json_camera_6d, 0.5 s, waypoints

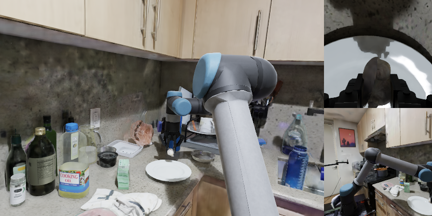R 46 217 1041, -5 98 16, 100 5 4, 21. Camera 475, 6 -98 -17
{"arm": {"position": [0.046, 0.217, 1.041], "rotation": [-0.032, -0.167, 0.985, 0.998, 0.049, 0.040], "gripper": 0.021}}

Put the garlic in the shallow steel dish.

{"arm": {"position": [0.229, 0.207, 1.170], "rotation": [-0.079, -0.170, 0.982, 0.995, 0.041, 0.087], "gripper": 0.000}}
